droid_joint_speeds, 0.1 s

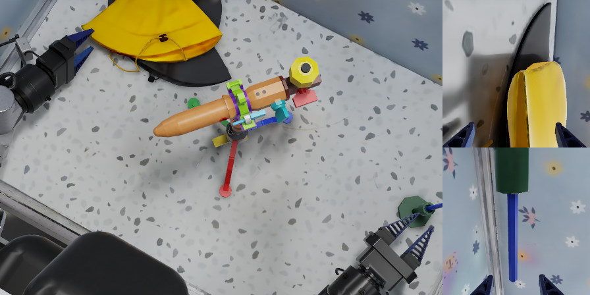R joints -40 -59 100 -84 53 92 -117, 441 -425 157, 96 -29 1, 29 96 0, 36. L joints -5 24 18 -67 101 30 86, 472 409 44, 92 -9 -39, 39 -4 92, 63. Camera 191 -101 1317, 16 9 -98, 48 -87 0

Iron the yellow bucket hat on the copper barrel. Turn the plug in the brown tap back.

[0.09, -0.54, -0.29, -1.08, 0.28, -0.39, -0.01, 0.75, -0.29, 0.01, 0.01, 0.32, 0.03, 0.00, 0.12, 0.40]
